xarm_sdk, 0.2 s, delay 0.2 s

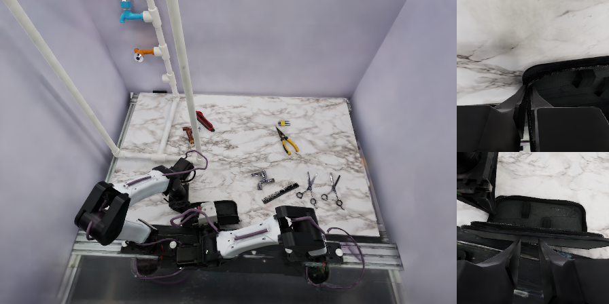R 72 86 94, 85 20 -49, 23 -97 0, 26. L 136 190 16, 0 -12 -99, 10 -99 12, 6. Camera -182 -9 999, 52 3 -85, 4 -100 -1
right.set_servo_cartesian([72.1, 86.3, 94.5, 179.6, -60.9, 13.6])
right.set_gripper_position(255)
left.set_servo_cartesian([135.6, 189.6, 16.5, 173.4, 0.4, 5.9])
left.set_gripper_position(61)

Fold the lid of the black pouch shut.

right.set_servo_cartesian([95.0, 90.6, 99.3, 180.9, -63.1, 9.1])
right.set_gripper_position(254)
left.set_servo_cartesian([135.6, 189.5, 16.4, 173.4, 0.4, 5.9])
left.set_gripper_position(239)
